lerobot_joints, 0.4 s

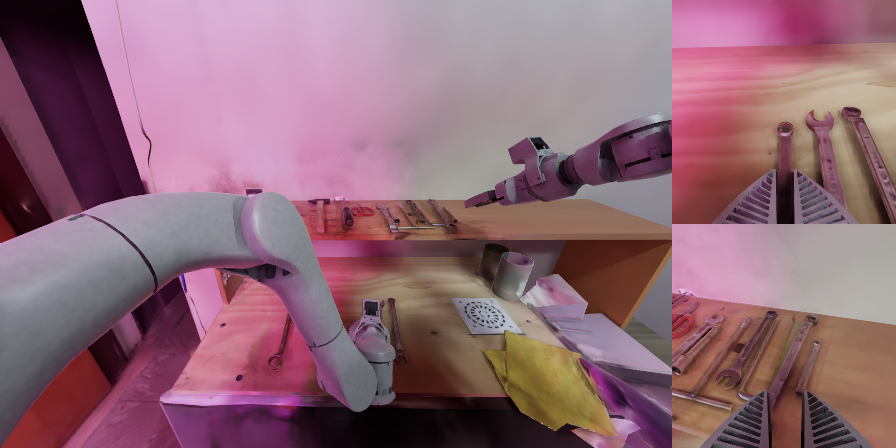R joints -6 -65 -4 -102 82 -77 -8, 701 -358 376, 81 22 -55, 26 -96 -1, 27. L joints -47 -16 153 -101 -154 -58 48, 615 -64 21, 83 -6 -55, -8 -100 0, 11. Base. Camera 47 18 611, 91 1 -41, 1 -100 -1
{"right_j1.pos": -6.3, "right_j2.pos": -64.8, "right_j3.pos": -4.4, "right_j4.pos": -101.8, "right_j5.pos": 82.4, "right_j6.pos": -76.5, "right_j7.pos": -7.6, "right_grip.pos": 23, "left_j1.pos": -46.7, "left_j2.pos": -16.3, "left_j3.pos": 152.8, "left_j4.pos": -100.9, "left_j5.pos": -154.3, "left_j6.pos": -58.3, "left_j7.pos": 48.4, "left_grip.pos": 9, "forward.pos": 0.0, "left.pos": 0.0, "turn_left.pos": 0.0}

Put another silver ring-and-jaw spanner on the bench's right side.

{"right_j1.pos": -6.3, "right_j2.pos": -64.8, "right_j3.pos": -4.4, "right_j4.pos": -101.8, "right_j5.pos": 82.4, "right_j6.pos": -76.5, "right_j7.pos": -7.6, "right_grip.pos": 23, "left_j1.pos": -46.5, "left_j2.pos": -16.3, "left_j3.pos": 152.8, "left_j4.pos": -100.3, "left_j5.pos": -154.3, "left_j6.pos": -57.9, "left_j7.pos": 48.5, "left_grip.pos": 0, "forward.pos": 0.0, "left.pos": 0.0, "turn_left.pos": 0.0}
